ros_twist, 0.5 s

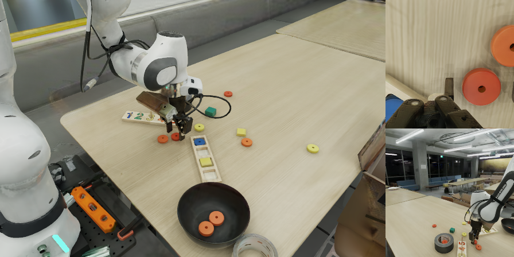R 456 60 21, 0 0 -100, -7 100 0, 55. Camera 3 -516 602, 54 58 -61, 74 -68 0

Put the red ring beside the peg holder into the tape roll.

twist: {linear: {x: -0.002, y: 0.000, z: -0.002}, angular: {x: 0.00, y: 0.00, z: 0.00}}
gripper: {position: 0.051}
